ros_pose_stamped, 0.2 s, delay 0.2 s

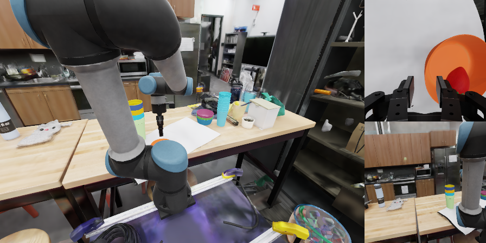R 304 -61 86, -24 7 -97, -93 27 25, 28. Camera -360 127 520, 79 -38 -48, -43 -90 0
pose: {position: {x: 0.3036, y: -0.0613, z: 0.0864}, orientation: {x: 0.594, y: -0.794, z: -0.100, w: 0.078}}
gripper: {position: 0.0281}

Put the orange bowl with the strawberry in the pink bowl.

pose: {position: {x: 0.2942, y: -0.0589, z: 0.0529}, orientation: {x: 0.594, y: -0.794, z: -0.101, w: 0.078}}
gripper: {position: 0.0256}
